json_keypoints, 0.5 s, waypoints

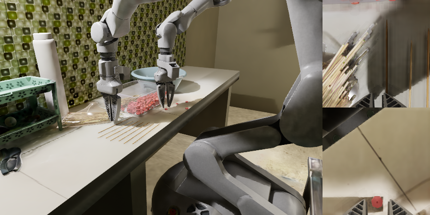R 471 -13 27, 0 0 -100, 57 82 0, 23. L 571 246 28, 0 -1 -100, -100 8 0, 9. Camera -26 877 390, 47 -81 -35, -86 -51 0
{"right": {"points": [470.7, -13.4, 146.6, 458.6, -31.1, 26.6, 483.4, 4.4, 26.7]}, "left": {"points": [570.3, 247.0, 148.1, 556.1, 247.3, 28.1, 585.0, 244.9, 28.1]}}

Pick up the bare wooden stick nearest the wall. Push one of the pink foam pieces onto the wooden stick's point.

{"right": {"points": [470.7, -13.7, 146.6, 458.6, -31.2, 26.5, 483.1, 4.1, 26.6]}, "left": {"points": [555.4, 200.6, 148.3, 541.0, 201.2, 28.3, 570.1, 198.7, 28.4]}}
